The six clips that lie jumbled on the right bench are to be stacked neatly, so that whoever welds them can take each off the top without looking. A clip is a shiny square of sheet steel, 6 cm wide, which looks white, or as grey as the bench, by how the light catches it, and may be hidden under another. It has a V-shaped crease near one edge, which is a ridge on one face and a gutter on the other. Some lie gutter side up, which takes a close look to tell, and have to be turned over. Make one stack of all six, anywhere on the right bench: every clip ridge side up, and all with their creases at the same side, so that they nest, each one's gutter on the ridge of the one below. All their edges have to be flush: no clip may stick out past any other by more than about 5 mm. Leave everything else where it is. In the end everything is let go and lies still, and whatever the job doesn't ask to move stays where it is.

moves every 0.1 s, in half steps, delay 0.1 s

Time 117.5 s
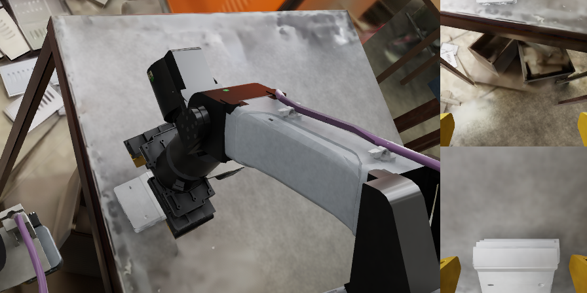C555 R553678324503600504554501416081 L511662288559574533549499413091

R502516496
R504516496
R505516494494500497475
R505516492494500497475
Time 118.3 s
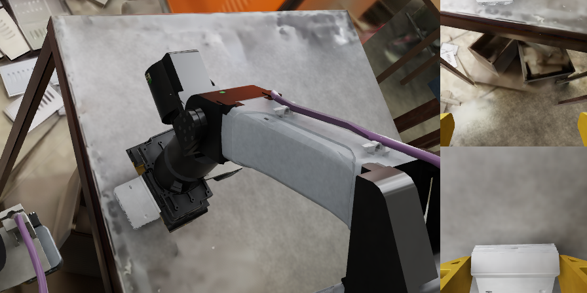C555 R553679324504600504554501416060 L511662288559574533549499413091

R503508494496500500524
R503508494496500500524
R502506496496500500515
hold
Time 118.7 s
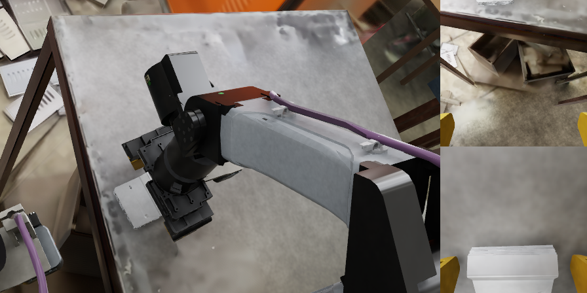C555 R553680323504600503554500416083 L511662288559574533549499413091

R500488504504500502500
R497474510510502505500
R497442510511502505500
R497410510511500505500
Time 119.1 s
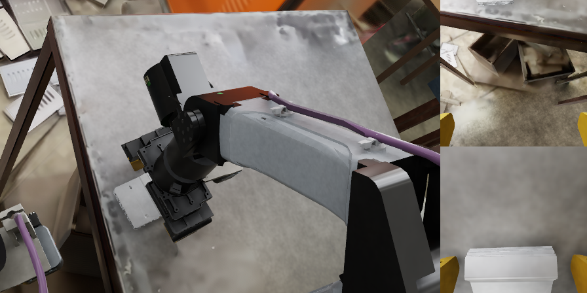C555 R553679324503600504554502416083 L511662288559574533549499413091

R500394502504500502500
R502392496494500497500
R506416485489500495500
R511436475485500494500
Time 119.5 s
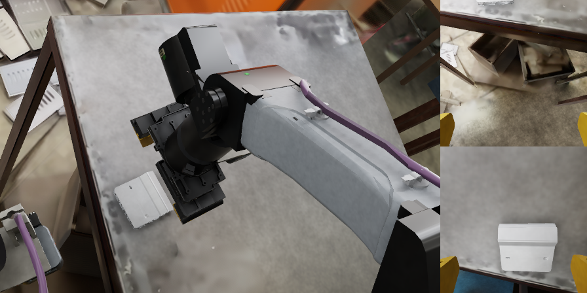C555 R552665326502600507554505416083 L511662288559574533549499413091

R513458473489500495500
R508468481492500497500
R505472489
R503474494
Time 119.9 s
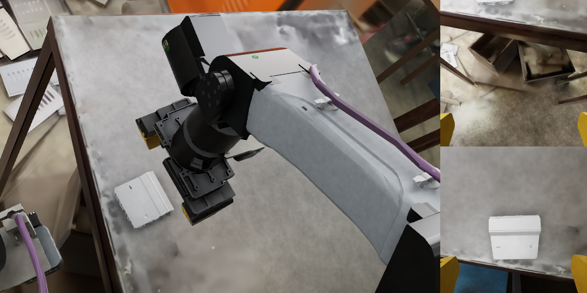C555 R553663323505600501554499416083 L511662288559574533549499413091

R500474498
R500474500
R500476500
R500484500
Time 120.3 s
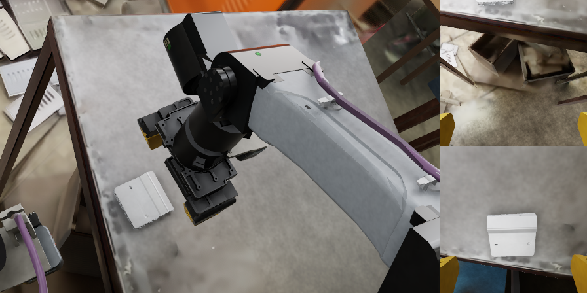C555 R553661323505600502554499416083 L511662288559574533549499413091

R500492498
hold
hold
hold
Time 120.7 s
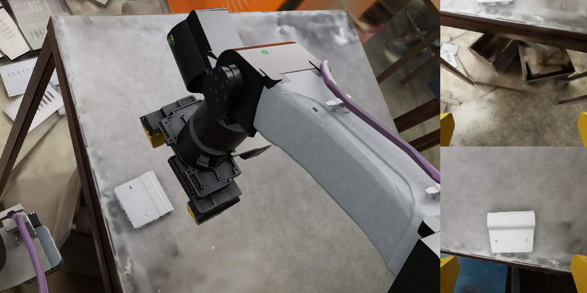C555 R553660323504600502554499416083 L511662288559574533549499413091

hold
hold
hold
hold
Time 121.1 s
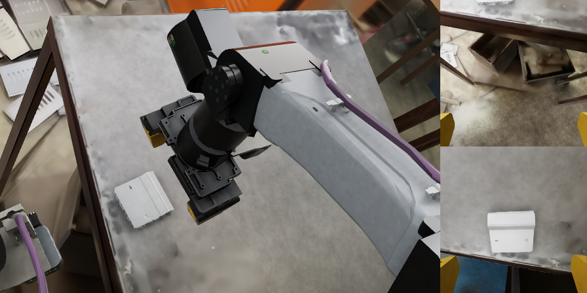C555 R553660323504600502554499416083 L511662288559574533549499413091

hold
hold
hold
hold
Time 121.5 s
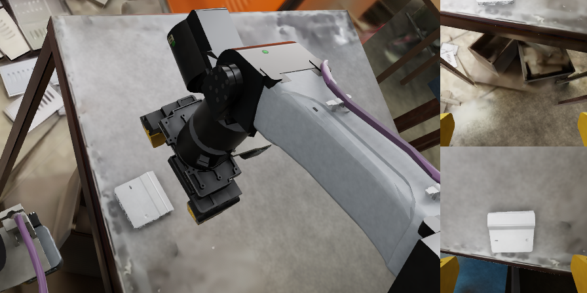C555 R553660323504600502554499416083 L511662288559574533549499413091

hold
hold
hold
hold
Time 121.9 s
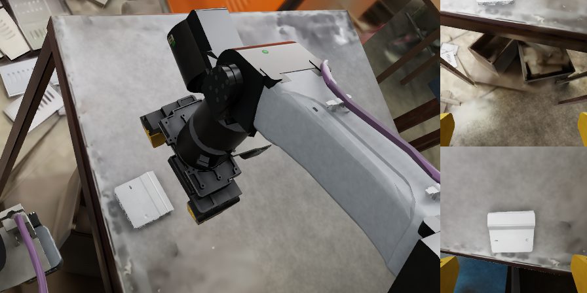C555 R553660323504600502554499416083 L511662288559574533549499413091

done
